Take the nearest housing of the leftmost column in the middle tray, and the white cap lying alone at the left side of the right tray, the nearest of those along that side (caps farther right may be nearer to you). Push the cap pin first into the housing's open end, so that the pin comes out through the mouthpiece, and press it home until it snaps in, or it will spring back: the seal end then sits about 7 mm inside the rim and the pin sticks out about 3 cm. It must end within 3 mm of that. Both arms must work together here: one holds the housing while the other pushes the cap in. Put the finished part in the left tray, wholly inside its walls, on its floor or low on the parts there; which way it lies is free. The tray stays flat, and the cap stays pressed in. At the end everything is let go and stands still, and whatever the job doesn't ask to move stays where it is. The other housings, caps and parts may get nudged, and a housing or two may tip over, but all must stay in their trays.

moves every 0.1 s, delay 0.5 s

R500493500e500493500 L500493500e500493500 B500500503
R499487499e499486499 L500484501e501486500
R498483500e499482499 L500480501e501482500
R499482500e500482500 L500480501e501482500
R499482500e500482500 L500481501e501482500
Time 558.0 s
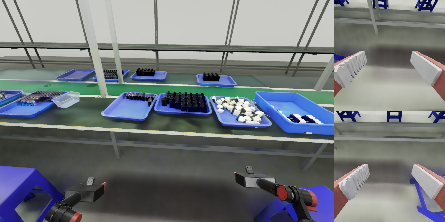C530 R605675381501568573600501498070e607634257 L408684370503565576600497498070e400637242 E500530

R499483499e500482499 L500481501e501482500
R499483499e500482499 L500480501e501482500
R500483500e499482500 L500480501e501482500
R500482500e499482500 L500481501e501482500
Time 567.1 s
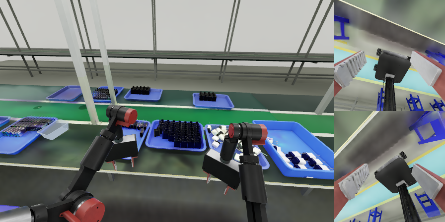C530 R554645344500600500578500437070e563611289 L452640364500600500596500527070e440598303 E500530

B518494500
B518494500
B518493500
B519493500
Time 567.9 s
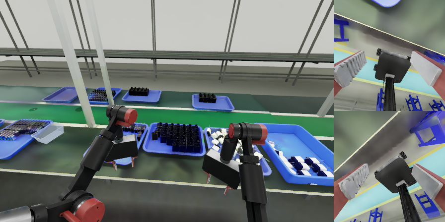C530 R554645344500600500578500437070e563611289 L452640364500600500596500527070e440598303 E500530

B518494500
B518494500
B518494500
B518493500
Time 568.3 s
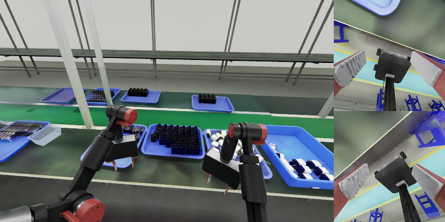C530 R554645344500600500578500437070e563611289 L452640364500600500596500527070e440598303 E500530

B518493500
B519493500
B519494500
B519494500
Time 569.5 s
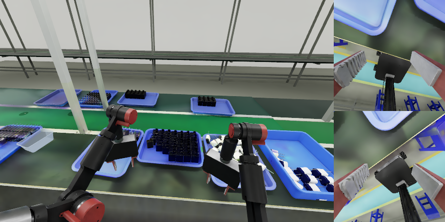C530 R554645344500600500578500437070e563611289 L452640364500600500596500527070e440598303 E500530

B519494500
B519494500
B518494500
B518494500
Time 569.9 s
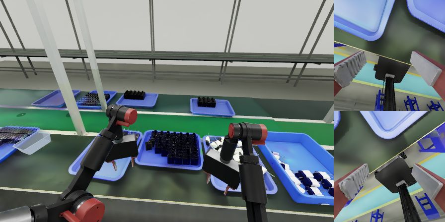C530 R554645344500600500578500437070e563611289 L452640364500600500596500527070e440598303 E500530

B518494500
B518493500
B519493500
B519493500
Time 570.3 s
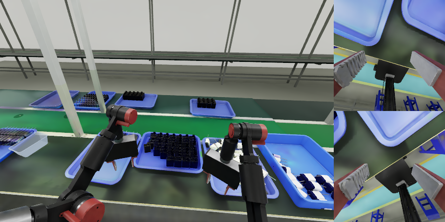C530 R554645344500600500578500437070e563611289 L452640364500600500596500527070e440598303 E500530

B519494500
B518494500
B518494500
B518494500
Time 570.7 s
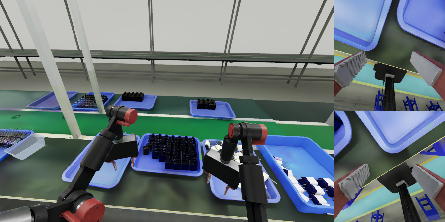C530 R554645344500600500578500437070e563611289 L452640364500600500596500527070e440598303 E500530

B518494500
B518494500
B518493500
B518493500
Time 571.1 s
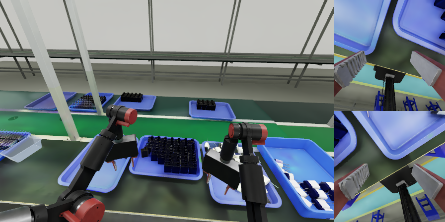C530 R554645344500600500578500437070e563611289 L452640364500600500596500527070e440598303 E500530

B519493500
B519494500
B519494500
B519494500
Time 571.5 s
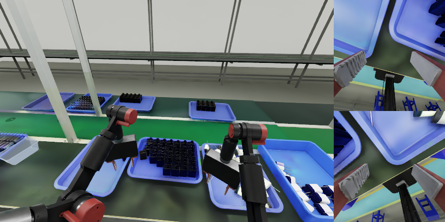C530 R554645344500600500578500437070e563611289 L452640364500600500596500527070e440598303 E500530

B518494500
B518494500
B518494500
B518493500
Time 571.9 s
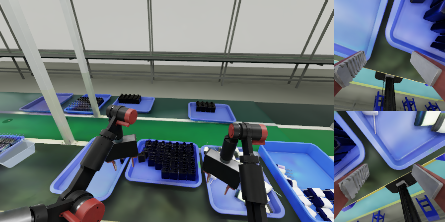C530 R554645344500600500578500437070e563611289 L452640364500600500596500527070e440598303 E500530

B518493500
B518493500
B519494500
B519494500
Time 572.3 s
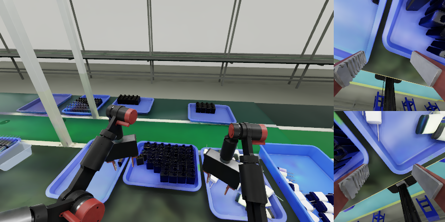C530 R554645344500600500578500437070e563611289 L452640364500600500596500527070e440598303 E500530

B519494500
B518494500
B518494500
B518494500
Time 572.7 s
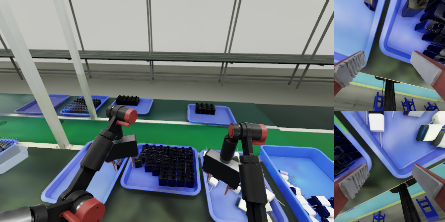C530 R554645344500600500578500437070e563611289 L452640364500600500596500527070e440598303 E500530

B518493500
B519493500
B519493500
B519494500
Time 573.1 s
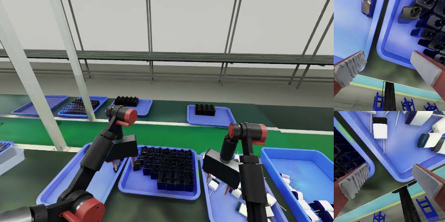C530 R554645344500600500578500437070e563611289 L452640364500600500596500527070e440598303 E500530

B518494500
B518494500
B518494500
B518494500
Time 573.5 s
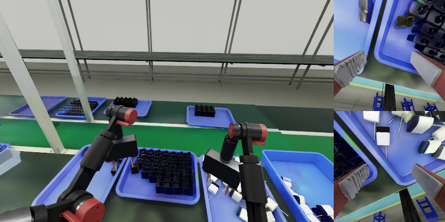C530 R554645344500600500578500437070e563611289 L452640364500600500596500527070e440598303 E500530

B518494500
B518493500
B518493500
B519493500
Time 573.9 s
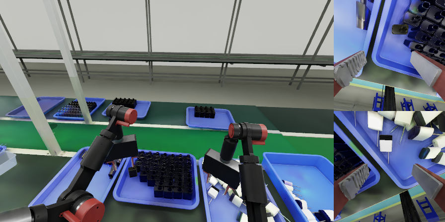C530 R554645344500600500578500437070e563611289 L452640364500600500596500527070e440598303 E500530

B519494500
B519494500
B519494500
B518494500
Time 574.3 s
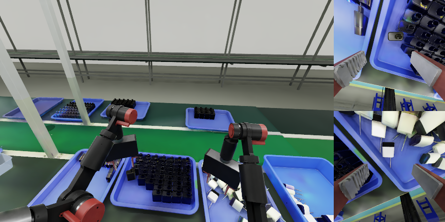C530 R554645344500600500578500437070e563611289 L452640364500600500596500527070e440598303 E500530

B518493500
B513495500
B509496500
hold
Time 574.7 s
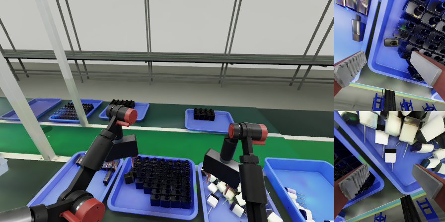C530 R554645344500600500578500437070e563611289 L452640364500600500596500527070e440598303 E500530

hold
hold
hold
hold
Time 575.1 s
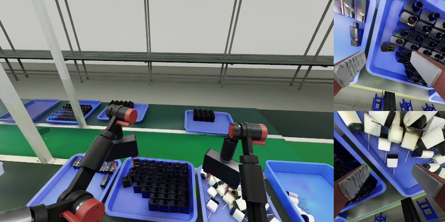C530 R554645344500600500578500437070e563611289 L452640364500600500596500527070e440598303 E500530

R501504499501500500476 L500503499500500501478
R501509498501501500476 L500506498500500501478
R502522496500501500485 L502513495500501500486
R503532495500501500500 L503519494
R503536494 L502522494
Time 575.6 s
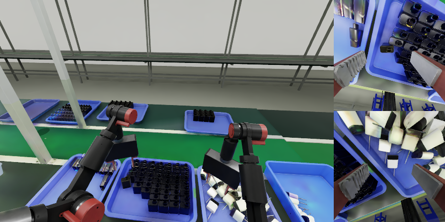C530 R554645344500600500578500437070e563612289 L452640364500600500596500527070e440598303 E500530

R503536495500502500500 L501522496500501501500
R502526497 L501516498e492509497
R501515498 L500509500e492505500
R500506500 L499504500
